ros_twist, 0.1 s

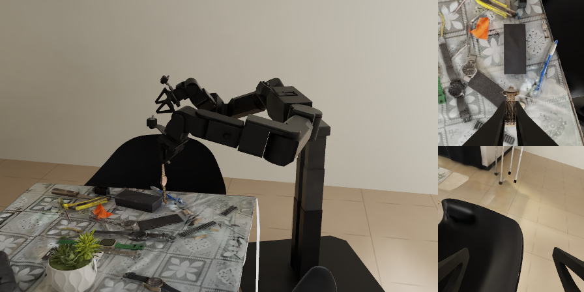R 612 -270 199, 86 -9 -51, -2 -99 14, 99. L 625 362 198, 37 -26 -89, -56 -83 1, 12. Base. Camera 704 1944 819, -15 -93 -34, -99 16 0

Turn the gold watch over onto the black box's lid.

right_twist: {linear: {x: 0.000, y: 0.000, z: 0.000}, angular: {x: 0.00, y: 0.00, z: 0.00}}
right_gripper: {position: 0.099}
left_twist: {linear: {x: 0.005, y: -0.018, z: -0.031}, angular: {x: 0.09, y: 0.14, z: -0.03}}
left_gripper: {position: 0.006}
cmd_vel: {linear: {x: 0.000, y: 0.000}, angular: {z: 0.00}}
